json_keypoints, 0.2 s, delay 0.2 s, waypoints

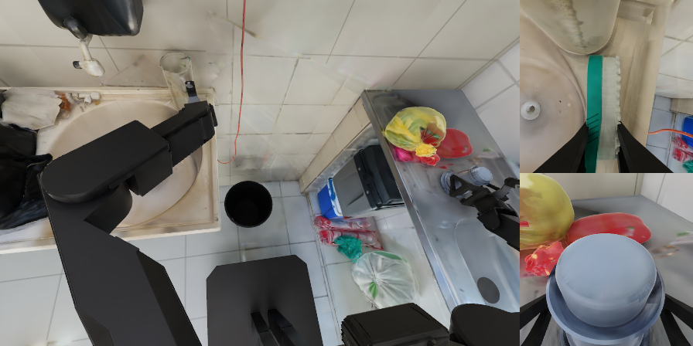R 341 -674 58, 90 -27 -33, -29 -96 0, 99. L 643 226 36, 50 10 -86, 19 -98 0, 23. Camera 184 153 623, 39 -17 -90, -13 -98 12
{"right": {"points": [232.6, -642.0, 97.3, 358.2, -617.0, 58.0, 324.0, -731.5, 57.5]}, "left": {"points": [582.8, 214.6, 138.9, 646.9, 205.1, 35.6, 638.6, 247.2, 35.5]}}

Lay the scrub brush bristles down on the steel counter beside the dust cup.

{"right": {"points": [184.0, -627.6, 125.8, 309.8, -602.0, 87.0, 275.9, -716.6, 85.8]}, "left": {"points": [579.8, 215.3, 154.4, 642.4, 211.9, 50.9, 636.5, 242.7, 51.1]}}
